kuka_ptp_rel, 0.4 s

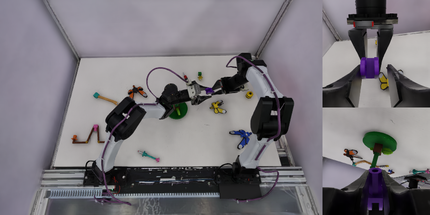R joints -3 108 91 -65 -25 74, 378 -221 150, 15 42 -90, -95 -21 -25, 20. L joints -46 127 76 60 34 10, 356 -184 179, 17 -98 12, -95 -20 -25, 38. Camera -150 17 968, 48 2 -88, -1 -100 -3

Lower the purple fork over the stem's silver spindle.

R: GRIP(0.0)
L: PTP_REL {A1 0.03, A2 0.05, A3 0.18, A4 -0.08, A5 -0.02, A6 0.01}
L: GRIP(37.5)
